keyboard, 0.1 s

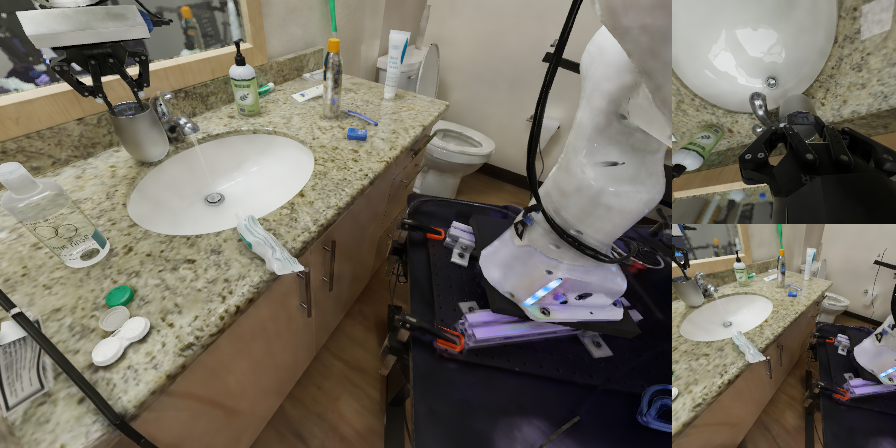R -398 231 529, -9 98 15, -82 1 -57, 40. Camera 355, 3 71 70, 100 -5 0

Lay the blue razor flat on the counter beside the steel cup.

> x40
